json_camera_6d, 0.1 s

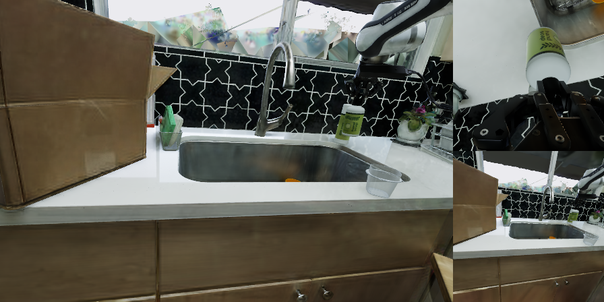R 538 -202 898, 8 76 65, -97 -11 24, 26. Camera 489, 10 -94 -32
{"arm": {"position": [0.538, -0.202, 0.898], "rotation": [-0.250, 0.646, -0.721, -0.965, -0.107, 0.239], "gripper": 0.026}}

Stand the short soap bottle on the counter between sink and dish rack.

{"arm": {"position": [0.614, -0.163, 0.826], "rotation": [-0.068, 0.646, -0.760, -0.995, -0.099, 0.005], "gripper": 0.000}}
